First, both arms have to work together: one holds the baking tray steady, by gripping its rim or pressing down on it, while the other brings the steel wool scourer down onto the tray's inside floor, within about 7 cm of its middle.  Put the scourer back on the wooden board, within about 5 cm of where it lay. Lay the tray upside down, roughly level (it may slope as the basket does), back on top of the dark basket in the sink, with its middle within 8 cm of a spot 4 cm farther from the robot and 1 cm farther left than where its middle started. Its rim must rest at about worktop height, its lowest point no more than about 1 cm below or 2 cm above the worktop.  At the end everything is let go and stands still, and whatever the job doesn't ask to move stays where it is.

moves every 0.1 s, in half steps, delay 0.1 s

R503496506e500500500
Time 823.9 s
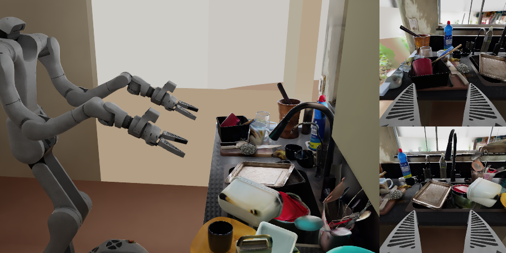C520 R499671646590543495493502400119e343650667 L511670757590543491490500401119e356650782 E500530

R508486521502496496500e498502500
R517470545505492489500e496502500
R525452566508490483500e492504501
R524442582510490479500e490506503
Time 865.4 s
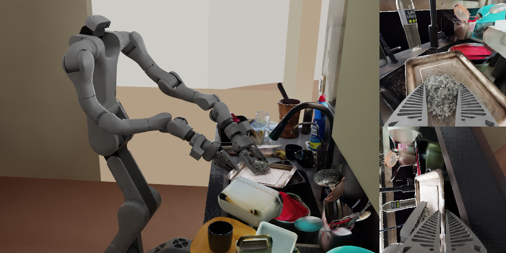C520 R556706668579547460461588527010e406656696 L582701662551556435421500438074e482627777 E500530

L501502502
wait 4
L500502500
L500504500
L501504504
L505502509
L506502513
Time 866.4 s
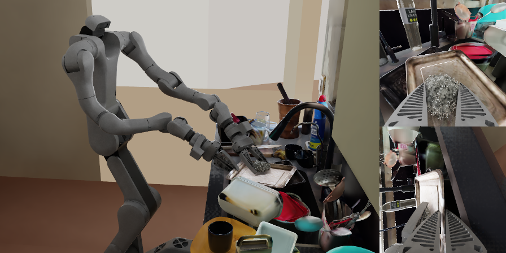C520 R556706668579547460461588527010e406656696 L582702662551556435422500438073e482627778 E500530

L506500513
L503500508
hold
hold
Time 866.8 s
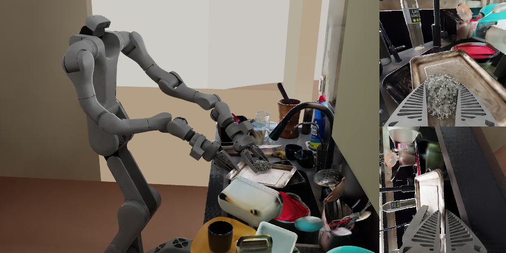C520 R556706668579547460461588527010e406656696 L583702665552556436422500437073e483627779 E500530

L497502497
L497502497
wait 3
L496472531499496498500
L494442563499494498500
L494454580502486499500
L491476579503480501500
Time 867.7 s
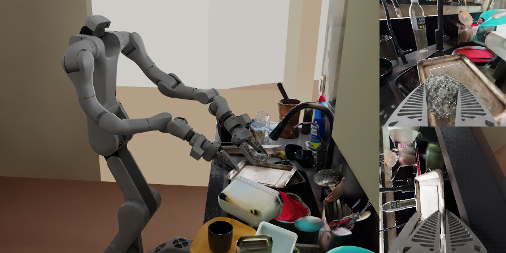C520 R556706668579547460461588527010e406656696 L583694672554555437424500435073e480632787 E500530

L487490549501486502500
L488502551503480501500
L489502565502470499500
L481506538501480502500
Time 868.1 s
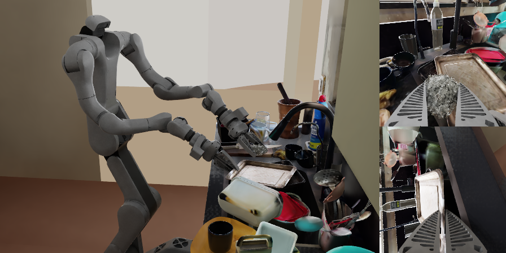C520 R556706668579547460461588527010e406656696 L582691686564556447435501424073e473639793 E500530

L479510539499480503500
L487500560498470501500
L484504539501480502500
L481506538501480502500
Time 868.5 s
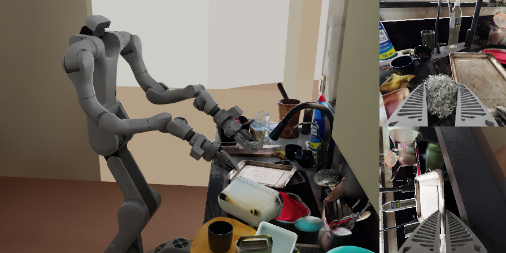C520 R556706668579547460461588527010e406656696 L579692696571557459450500414073e463647793 E500530

L490500563501470502500
L487504542501478502500
L489502542500478500500
L494500561500470500500
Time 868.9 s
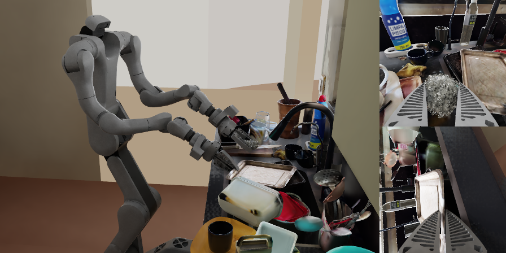C520 R556706668579547460461588527010e406656696 L577693706576558471464500407073e456651790 E500530

L493500542500478500500
L497508528500486500500
L505514534499488498500
L505516532499490498500
